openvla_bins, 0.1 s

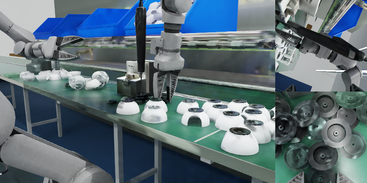R 94 26 890, -7 94 35, 87 -11 48, 40. L -241 -178 996, 87 4 -50, 16 -97 19, 69. Camera 224, -1 -98 -20

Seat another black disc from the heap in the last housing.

128 128 128 128 128 128 72 128 128 128 128 128 128 148
